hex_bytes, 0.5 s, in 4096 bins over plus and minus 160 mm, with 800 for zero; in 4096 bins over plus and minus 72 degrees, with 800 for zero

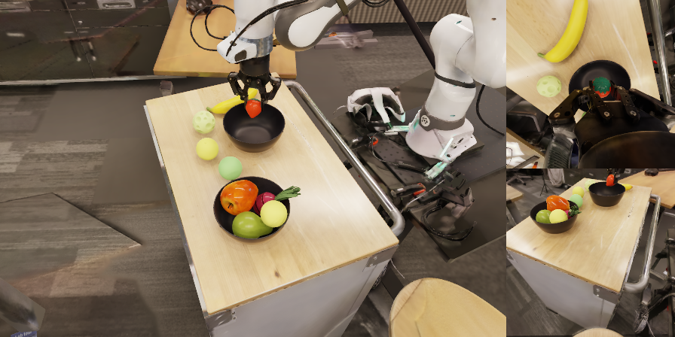R 5 634 774, 0 100 -2, 98 0 -22, 40. Camera 728, 0 76 65, 100 0 0

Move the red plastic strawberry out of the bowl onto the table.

8008048138047FD7FDFFF
